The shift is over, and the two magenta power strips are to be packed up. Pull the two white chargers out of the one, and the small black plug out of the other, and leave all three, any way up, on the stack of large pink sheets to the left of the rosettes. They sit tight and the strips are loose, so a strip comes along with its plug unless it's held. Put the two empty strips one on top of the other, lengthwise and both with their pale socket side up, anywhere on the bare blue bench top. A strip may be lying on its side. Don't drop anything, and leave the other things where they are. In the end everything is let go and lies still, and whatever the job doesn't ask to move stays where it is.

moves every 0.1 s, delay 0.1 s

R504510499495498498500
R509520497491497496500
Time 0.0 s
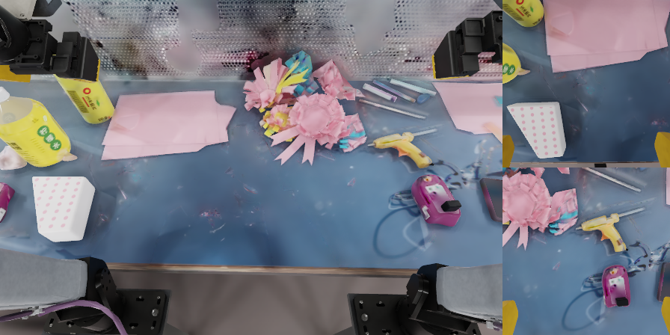C555 R577568341500588547600501498093 L420569345501589545600500497093

R518543497481497496500
R526564496472497496500
R532579495465497496500
R533584493462496496500
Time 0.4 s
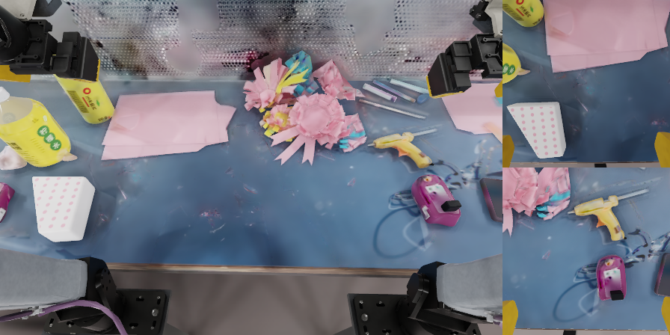C555 R582581341500595531600499500093 L420569345501589545600500497093

R532583495463496496500
R532582498466496496500
R526576494471496498500
R520571490476497499500
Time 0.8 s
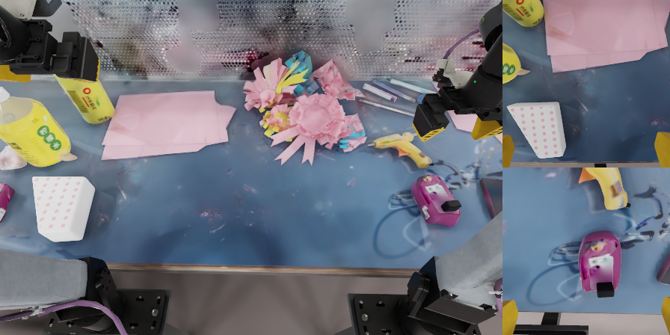C555 R589605342500600497600500503093 L420569345501589545600500497093

R512550484483498499500
R507532483489498499500
R505515486494498499500
R504507490495498499500
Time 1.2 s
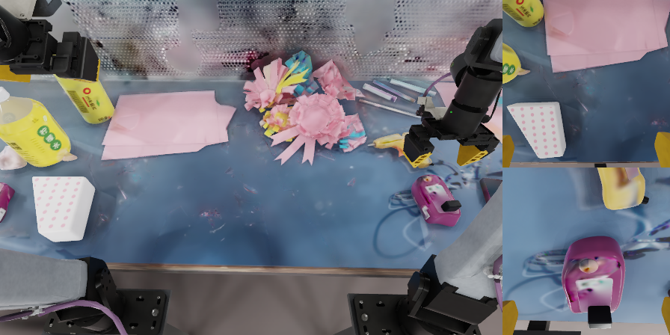C555 R593625340500598478600501504093 L420569345501589545600500497093

R504503491496499500500
R503502491495499500500
R502502490495499500500
R502502490495499500500
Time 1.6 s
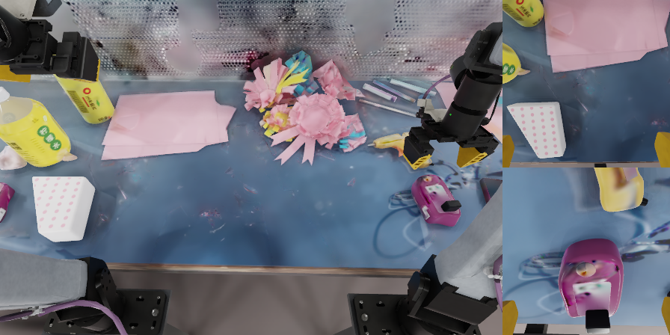C555 R594625340501598479600500505093 L420569345501589545600500497093

R501502490495499500500
R500502491495499501500
R499501492496499501500
R498501493496500501500
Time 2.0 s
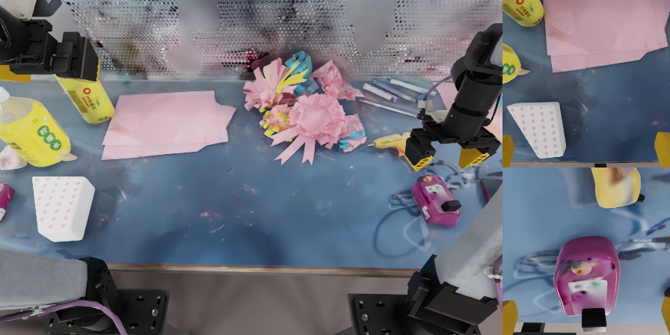C555 R595626339502597477600500506093 L420569345501589545600500497093

R498500495
R499500497
R499500498
hold
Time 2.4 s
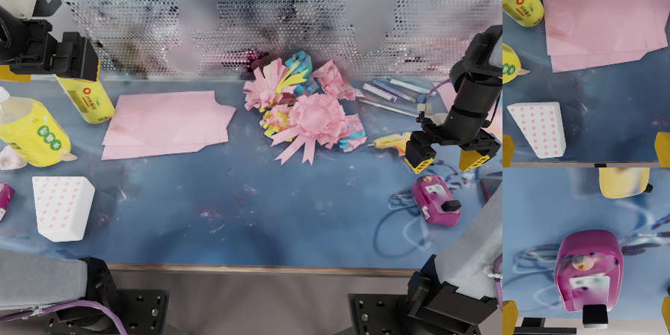C555 R594626338501597474600501506093 L420569345501589545600500497093

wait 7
R503506505504500499500
R505512508507499498500
R505524501506499498500
R506531496506500498500
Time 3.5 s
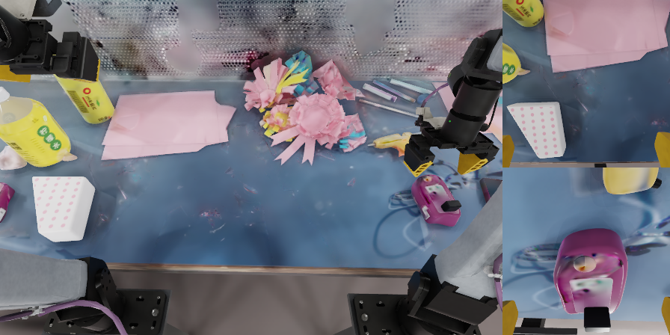C555 R594629336500596473600501506093 L420569345501589545600500497093

R505531494505500498500
R505528496505499498500
R505519503506498498500
R504514505506498498500
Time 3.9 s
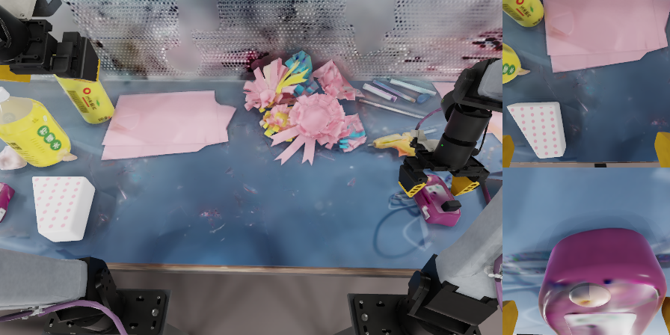C555 R593639330499595470600503504093 L420569345501589545600500497093

R505507508506498498500
R505504509505499498500
R505502509505499498500
R505501508504499499500
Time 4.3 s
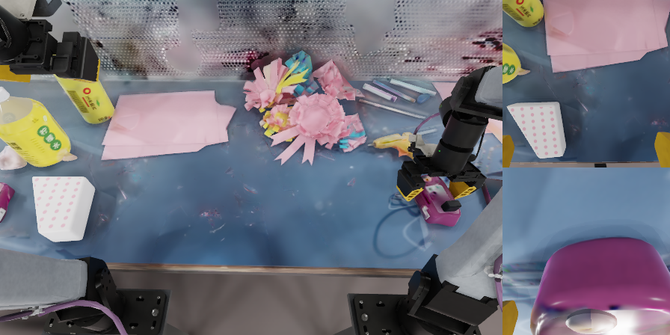C555 R593641329499596471600502504093 L420569345501589545600500497093

R504501508504499499500
R504501508504499499500
R503501507504499499500
R502500505503499499500
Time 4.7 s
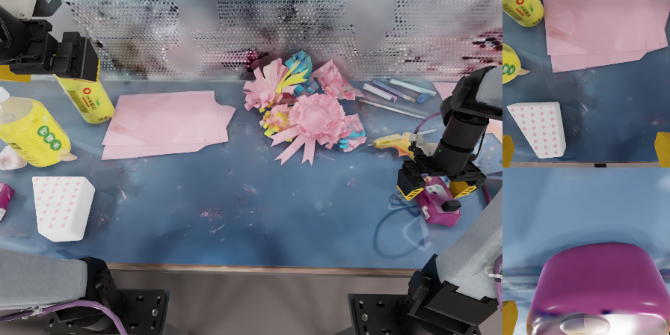C555 R594641330500596473600502505093 L420569345501589545600500497093

R501500503
hold
hold
hold
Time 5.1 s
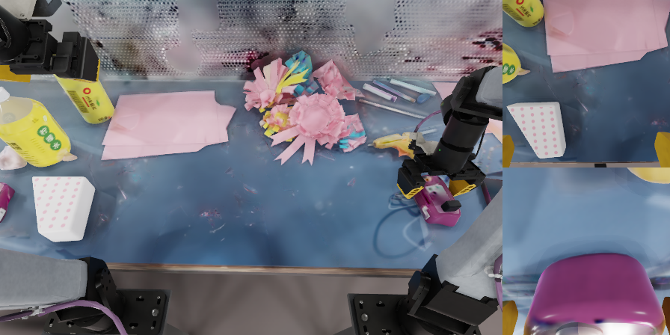C555 R594642332501597475600501505093 L420569345501589545600500497093

hold
hold
hold
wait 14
R500500500500500500460
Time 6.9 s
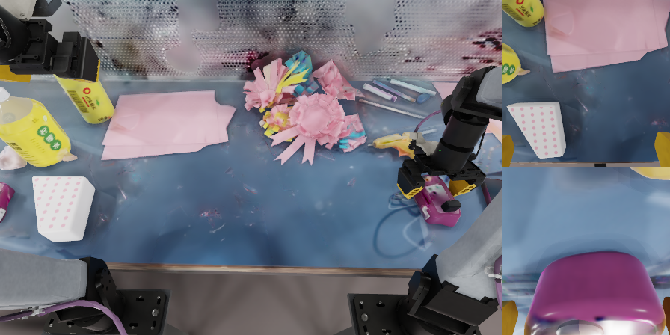C555 R594642331501597475600501505093 L420569345501589545600500497093

R500500500500500500460
R500500500500500500460
R500500500500500500460
R500500500500500500460
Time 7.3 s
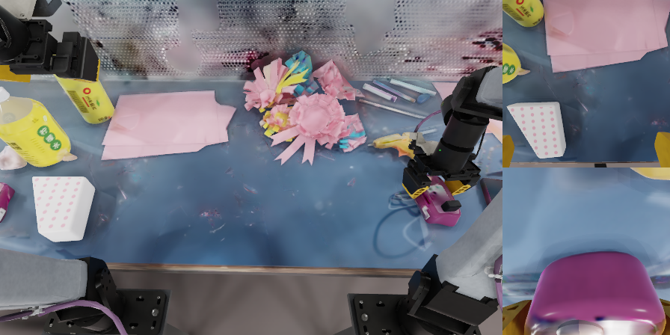C555 R594642331501597475600501505070 L420569345501589545600500497093

R500500500500500500460
R497491493496501501490
R493483486493502503490
R488468490495510502490
R485453497498518501490
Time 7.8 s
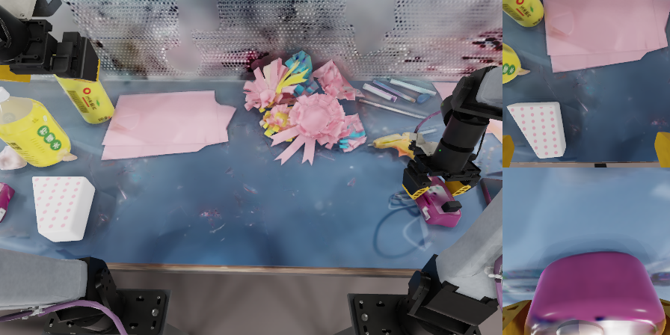C555 R594641330500596473600502505070 L420569345501589545600500497093

R465450507501527499490
R445454512502533499490
R418466509500536502490
R404474507497540504490
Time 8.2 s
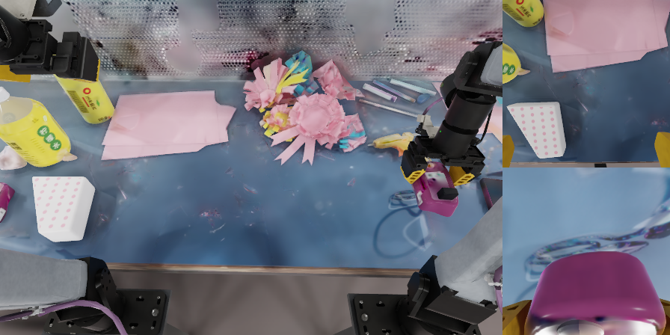C555 R586629333499597476599497484070 L420569345501589545600500497093

R401478508498543504490
R402478510499544504490
R403481513500543504490
R404483516500542504490
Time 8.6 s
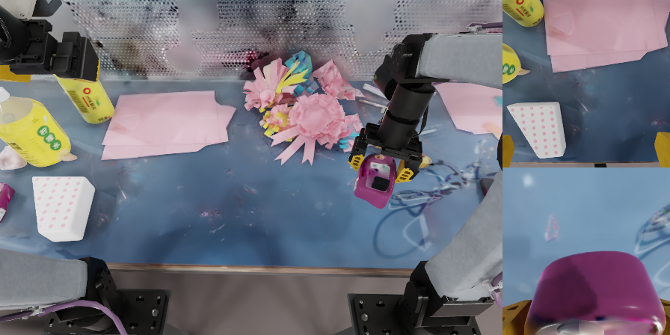C555 R556625336493597478589496455070 L420569345501589545600500497093

R406491517500540504490
R406500519499538504490
R406510520498536505490 L511500508507509498500
R406515520497535505490 L522501516515519497500
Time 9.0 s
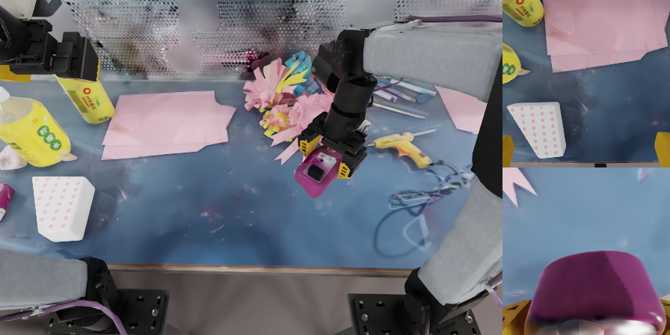C555 R529622339487598484571498430070 L420569345501589545600500497093

R406516522499529507490 L540517509519530494493
R406515525502524508490 L555526499523538492493
R425523520501518508490 L566534492525544491490
R444532514500513507490 L571533491527547490494
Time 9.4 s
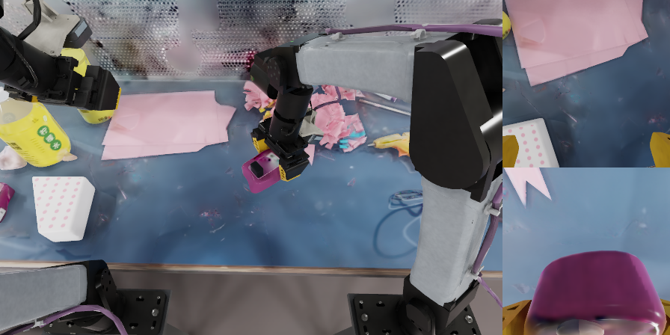C555 R504628343484598489554500416070 L429581342517585550597496474085

R468535506497509505490 L571533496529548490491
R481535502496506504490 L571533497530548490494
R488528500496504503490 L568535498529543490491
R491522498496502503490 L565535499527538489494
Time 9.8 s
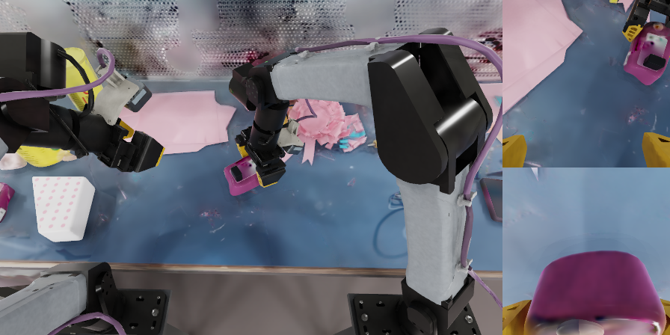C555 R496636345482598491547500412070 L449601336546574549576496435074

R492519499497502502490 L559535498519531490495
R493519498497501501490 L554535498512525491500
R496522497496501499490 L542524501508517493500
R499525496495501497490 L531515502505512494500
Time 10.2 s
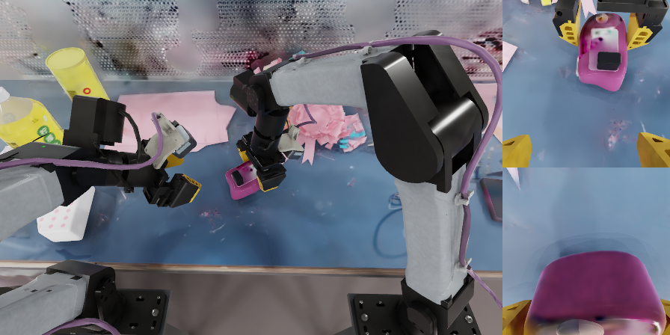C555 R497639344483598490546499411070 L465619331563567538553498415068

R501528495495501496490 L519502504505506494500
R503529494495501495490 L513492506506504494500
R504530493494502495490 L509493503504503495500
R506533492494502494490 L507495500502503496500
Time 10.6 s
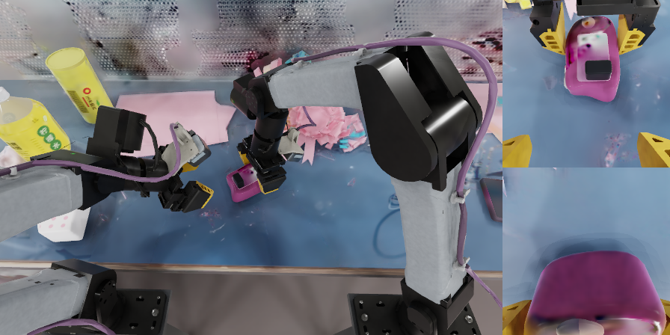C555 R497641344484598488546497411070 L470622332566566536548500413068

R505533492494501494490 L507496498501503496500
R505533491494501494490 L507497498500503496500
R505533492494501494490 L506497497500503496500
R505533492494502494490 L505498497500502497500
